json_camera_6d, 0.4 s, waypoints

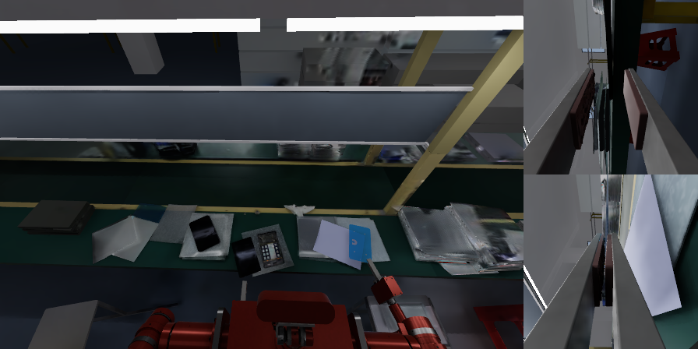R 531 430 1048, -21 -72 66, 3 67 74, 1. L -84 542 1043, 5 -73 69, 1 69 73, 22. Camera 1137, -2 -68 -74
{"right": {"position": [0.531, 0.430, 1.048], "rotation": [0.978, -0.172, 0.122, 0.025, 0.672, 0.741], "gripper": 0.001}, "left": {"position": [-0.084, 0.542, 1.043], "rotation": [0.999, 0.024, -0.043, 0.015, 0.686, 0.727], "gripper": 0.022}}

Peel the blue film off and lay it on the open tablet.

{"right": {"position": [0.446, 0.424, 1.054], "rotation": [0.957, -0.246, 0.156, 0.040, 0.641, 0.766], "gripper": 0.000}, "left": {"position": [-0.084, 0.542, 1.043], "rotation": [0.998, 0.026, -0.050, 0.018, 0.684, 0.729], "gripper": 0.021}}
